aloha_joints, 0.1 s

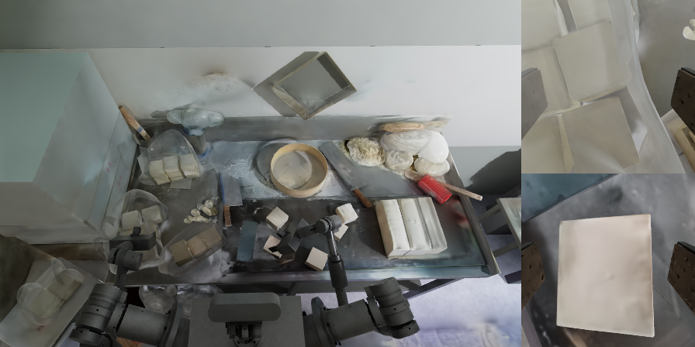R joints 107 -111 -82 -106 33 103 -35, 346 -120 85, 9 53 -84, 85 -48 -21, 78. L joints 94 111 -87 -136 6 95 -13, 365 454 148, 54 2 -84, 2 -100 -1, 78. Camera -99 -24 1400, 52 -2 -85, -2 -100 1
[1.639, 1.940, -1.518, -2.366, 0.110, 1.654, -0.220, 1.00, 1.869, -1.929, -1.435, -1.857, 0.578, 1.791, -0.609, 1.00]

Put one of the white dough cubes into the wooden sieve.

[1.639, 1.940, -1.518, -2.366, 0.110, 1.654, -0.220, 1.00, 1.858, -1.930, -1.439, -1.847, 0.578, 1.777, -0.616, 1.00]
